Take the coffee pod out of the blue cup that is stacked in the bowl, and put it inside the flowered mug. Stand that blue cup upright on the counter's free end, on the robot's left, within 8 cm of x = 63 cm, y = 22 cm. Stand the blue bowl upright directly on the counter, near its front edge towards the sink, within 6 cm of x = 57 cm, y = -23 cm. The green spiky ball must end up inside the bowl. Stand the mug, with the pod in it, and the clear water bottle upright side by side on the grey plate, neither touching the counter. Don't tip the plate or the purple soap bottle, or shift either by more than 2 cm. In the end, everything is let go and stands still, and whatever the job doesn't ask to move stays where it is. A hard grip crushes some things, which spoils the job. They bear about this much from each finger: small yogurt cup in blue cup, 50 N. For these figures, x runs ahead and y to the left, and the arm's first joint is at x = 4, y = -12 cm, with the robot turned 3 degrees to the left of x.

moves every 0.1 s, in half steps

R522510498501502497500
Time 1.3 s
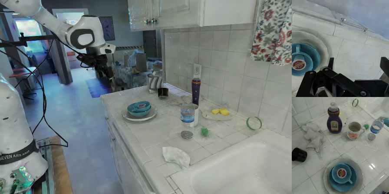C522 R437568480501597525429483569088e373460375

R543522497500502493500
R569536490502504487490
R586546483501504486490
R593550476499504484492
R597550478501502483494
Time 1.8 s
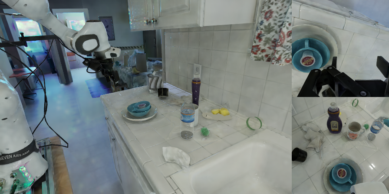C522 R449574478508596526431487571077e377460379

R596548481501502483494
R596548483501502483495
R575538489501500486500
R577538488501500486493
R580538486501500486493
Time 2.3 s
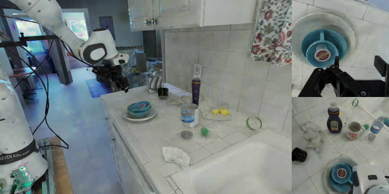C522 R463582475517595527432492573067e384461384

R588538483499502484495
R578534485501502486500
R569532486500502488496
R558528488501502490500
R554522488501500490495
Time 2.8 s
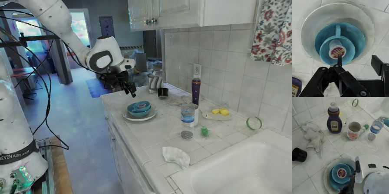C522 R474589471524593526433496575061e391463388

R548518489501500490500
R543514490501498490500
R538512493499498491500
R534510493500498493500
R532508494500500493500
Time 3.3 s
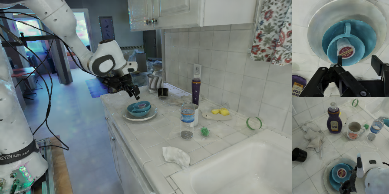C522 R479592469528592527434498575060e395464390

R530508496500500493500
R529508494500500493500
R526506496
R521504499
R515500502
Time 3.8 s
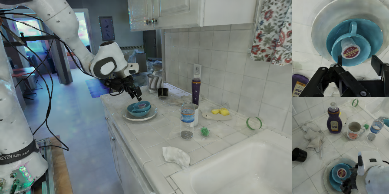C522 R481594468529592527434500575060e396465391

R514498503
R514496503
R514496503
R513498502
R510500501
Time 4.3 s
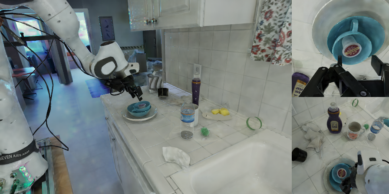C522 R482593468531591527434500575060e397465391

R504500500
hold
hold
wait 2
R505516511491500494500
R512530523485500488500
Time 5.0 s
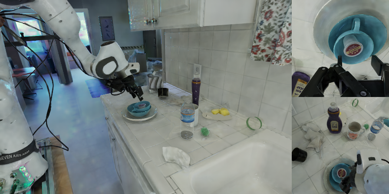C522 R483594468532591525434503575060e398466393

R520546528482500485500
R521554530484500486500
R522550529485500488500
R523540526488502488500
R520528521492502491500
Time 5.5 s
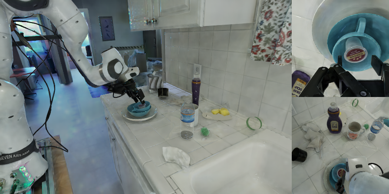C522 R486602471539590516434515574060e402470401

R516520514494500494500
R512518509
R509516504
R507516503
R504518502
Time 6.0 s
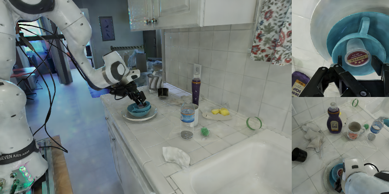C522 R488606472541590514434518573060e403472405

R502514503
R500508504
R501502506
R501498506
R501496506
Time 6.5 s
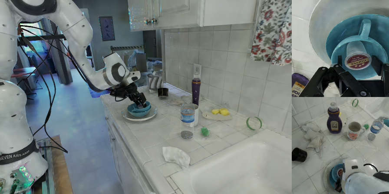C522 R488608472541590514434518573060e404473407

R500496504
R500498504
hold
hold
hold
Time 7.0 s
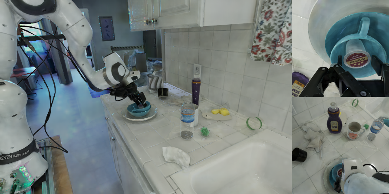C522 R488607472541590515434518573060e403473407

hold
hold
hold
R500500500500502500460
R500500500500502500460
R500500500500500500460
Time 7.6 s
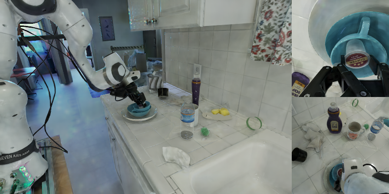C522 R488607472541590514435518574050e403473407

R500502500500500500460
R499502498500500500460
R499500498500500500460
R494480494
R488458488
R495422484500504500490
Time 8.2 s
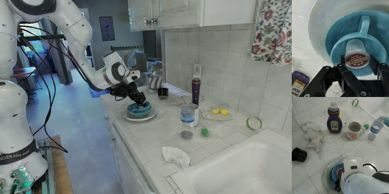C522 R488606473542590515435518574050e403473406

R501388478500506500490
R526384465503522501490
R546390457506534501490
R563418450506542501490
R575444449506544501490
